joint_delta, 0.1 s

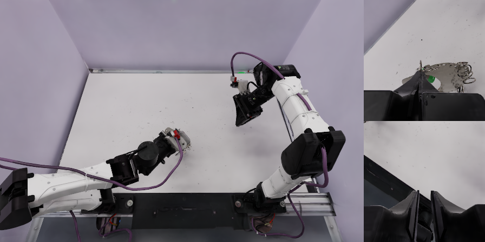R joints 5 97 94 -83 -25 -20, 277 -222 209, 3 42 -91, 45 -82 -36, 15. L joints -67 60 33 16 -29 20, 218 32 224, 78 -59 -18, -61 -67 -43, 1. Camera -110 11 854, 52 0 -86, 0 -100 0

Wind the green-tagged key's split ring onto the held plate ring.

R500500500500500500501 L574480541414537381499
